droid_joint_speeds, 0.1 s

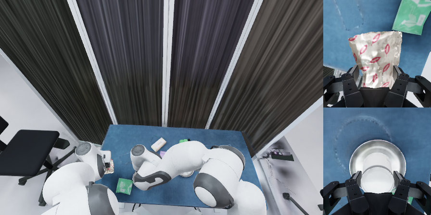R joints 31 24 22 -126 -17 148 111, 328 193 70, 0 -1 -100, -100 1 0, 59. L joints 17 -16 16 -166 4 159 62, 330 439 148, 15 3 -99, -97 -20 -16, 60. Camera -53 74 1121, 69 2 -72, 6 -100 3

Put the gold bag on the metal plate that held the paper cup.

[0.01, 0.01, -0.01, 0.02, 0.02, -0.02, 0.01, 0.00, 0.00, 0.00, 0.00, 0.00, 0.00, 0.00, 0.00, 0.33]
